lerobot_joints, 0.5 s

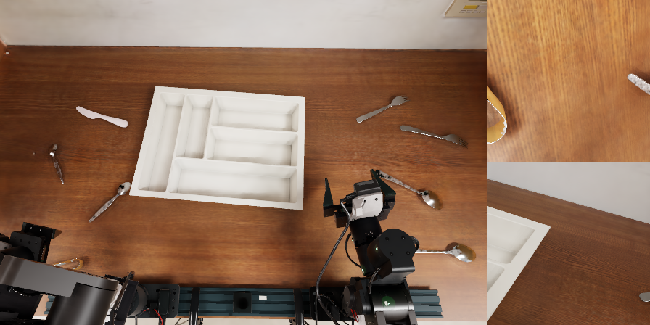R joints 3 2 0 -5 -4 -14, 245 -222 172, 98 12 -14, 15 -96 23, 94. L joints 77 73 45 -61 20 -2, 97 423 94, 32 -7 -94, 93 -18 33, 82. Camera 15 2 801, 39 1 -92, 1 -100 0
{"right_j1.pos": 3.1, "right_j2.pos": 1.7, "right_j3.pos": 0.0, "right_j4.pos": -5.4, "right_j5.pos": -3.5, "right_j6.pos": -14.3, "right_grip.pos": 100, "left_j1.pos": 77.1, "left_j2.pos": 72.6, "left_j3.pos": 44.8, "left_j4.pos": -60.7, "left_j5.pos": 19.7, "left_j6.pos": -1.6, "left_grip.pos": 88}

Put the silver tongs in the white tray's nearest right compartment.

{"right_j1.pos": 3.1, "right_j2.pos": 1.7, "right_j3.pos": 0.0, "right_j4.pos": -5.4, "right_j5.pos": -3.5, "right_j6.pos": -14.3, "right_grip.pos": 100, "left_j1.pos": 76.7, "left_j2.pos": 84.6, "left_j3.pos": 49.2, "left_j4.pos": -54.6, "left_j5.pos": 4.2, "left_j6.pos": -23.3, "left_grip.pos": 87}
